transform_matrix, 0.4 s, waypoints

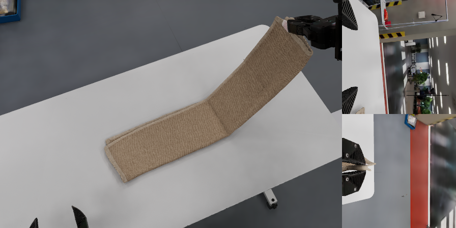R 609 -485 358, 80 0 -59, 0 -100 0, 10. L 442 289 120, 99 -3 -10, -4 -100 -6, 95. Camera 158 55 1064, 41 -16 -90, -38 -93 0
right matrix: 0.594 -0.005 0.805 0.609 -0.004 -1.000 -0.003 -0.485 0.805 -0.001 -0.594 0.358; gripper: 0.010
left matrix: 0.095 -0.041 0.995 0.442 -0.068 -0.997 -0.034 0.289 0.993 -0.064 -0.097 0.120; gripper: 0.095

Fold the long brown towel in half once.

right matrix: 0.585 -0.004 0.811 0.608 -0.001 -1.000 -0.003 -0.441 0.811 0.001 -0.585 0.418; gripper: 0.000
